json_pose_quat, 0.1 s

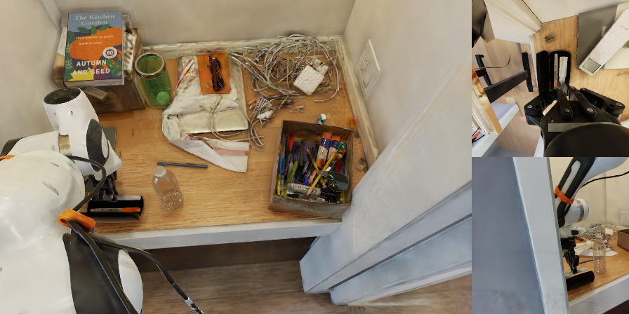R 570 223 60, -23 -2 -97, 97 0 -23, 13. Camera 235 -110 943, 46 1 -89, 1 -100 0
{"arm": {"position": [0.570, 0.223, 0.060], "rotation": [0.075, -0.702, -0.703, 0.088], "gripper": 0.013}}

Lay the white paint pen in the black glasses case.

{"arm": {"position": [0.570, 0.229, 0.056], "rotation": [0.076, -0.701, -0.704, 0.087], "gripper": 0.000}}
